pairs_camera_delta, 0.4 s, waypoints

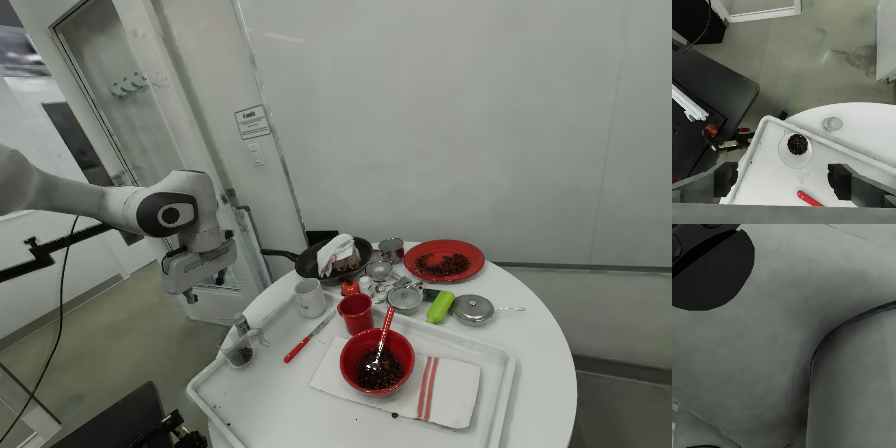R -317 160 659, 0 97 25, 30 -24 92, 78. Camera 568, -22 -90 -38

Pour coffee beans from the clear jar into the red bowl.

position x=+76 y=+48 z=+34 rotation rx=+5.4 ry=-18.1 rz=+3.5
